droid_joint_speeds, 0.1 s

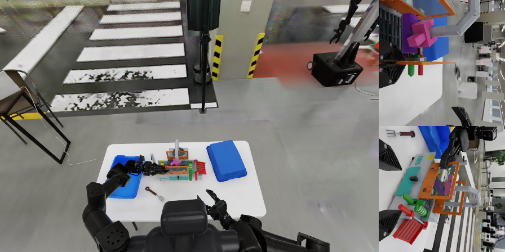R joints 39 -71 23 -144 -31 -6 -29, 297 -109 209, 81 50 -32, 52 -85 1, 59. L joints -67 45 -100 -60 68 -30 -65, 475 105 180, -3 -96 -26, -100 3 0, 4. Camera -77 -35 1304, 64 -1 -77, -5 -100 -2

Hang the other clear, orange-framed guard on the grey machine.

[0.00, 0.00, 0.00, 0.00, 0.00, 0.00, 0.00, 0.43, 0.00, 0.00, 0.00, 0.00, 0.00, 0.00, 0.00, 0.84]
